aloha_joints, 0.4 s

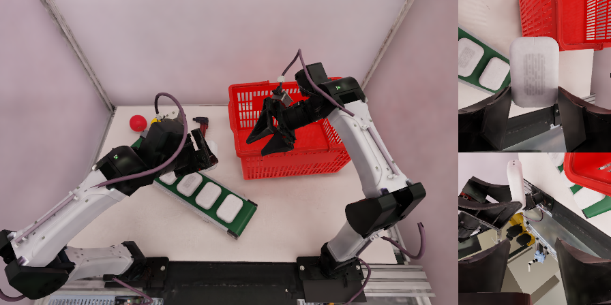R joints 19 96 112 -81 -49 31, 245 -73 345, 2 80 -59, 1 -59 -80, 63. L joints -48 68 79 -50 -13 -53, 230 74 298, 68 -38 -63, -1 -86 51, 60. Camera -140 -8 872, 56 2 -83, 0 -100 -2
[-0.837, 1.190, 1.377, -0.865, -0.228, -0.916, 0.69, 0.329, 1.668, 1.961, -1.420, -0.855, 0.543, 0.72]

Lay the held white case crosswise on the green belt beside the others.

[-0.526, 1.175, 1.291, -0.812, 0.045, -0.504, 0.22, 0.325, 1.674, 1.976, -1.459, -0.865, 0.510, 0.72]
